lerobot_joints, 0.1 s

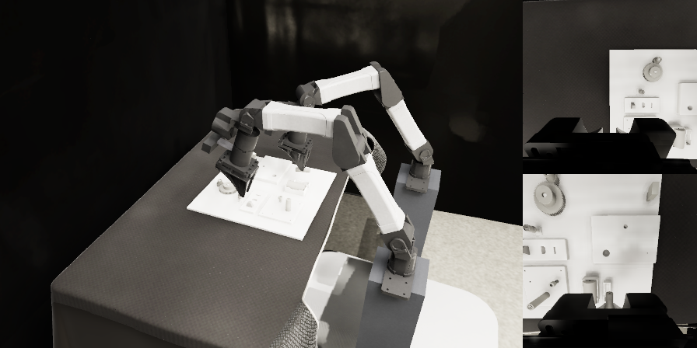R joints 31 126 112 -68 5 31, 364 -27 76, 18 0 -98, -1 -100 0, 12. L joints -1 125 122 -69 1 0, 452 242 126, 31 -1 -95, -1 -100 1, 26. Camera 22 1153 819, 33 -78 -53, -92 -39 0
{"right_j1.pos": 30.8, "right_j2.pos": 125.9, "right_j3.pos": 112.3, "right_j4.pos": -67.7, "right_j5.pos": 5.0, "right_j6.pos": 30.8, "right_grip.pos": 16, "left_j1.pos": -0.5, "left_j2.pos": 125.0, "left_j3.pos": 121.8, "left_j4.pos": -68.9, "left_j5.pos": 0.7, "left_j6.pos": -0.3, "left_grip.pos": 36}

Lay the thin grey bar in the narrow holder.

{"right_j1.pos": 31.4, "right_j2.pos": 127.1, "right_j3.pos": 110.1, "right_j4.pos": -65.2, "right_j5.pos": 5.0, "right_j6.pos": 31.6, "right_grip.pos": 0, "left_j1.pos": -0.5, "left_j2.pos": 125.0, "left_j3.pos": 121.8, "left_j4.pos": -68.9, "left_j5.pos": 0.7, "left_j6.pos": -0.3, "left_grip.pos": 36}
